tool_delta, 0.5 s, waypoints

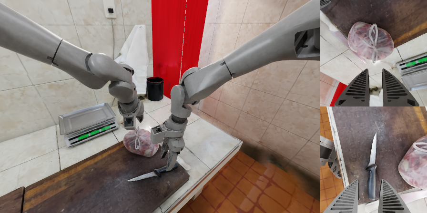R 28 530 360, -16 98 -7, -36 0 93, 58. L -127 426 530, -5 85 53, -100 0 -9, 37. Base. Camera 643, 0 54 84, 100 0 0

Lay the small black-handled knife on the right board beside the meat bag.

done
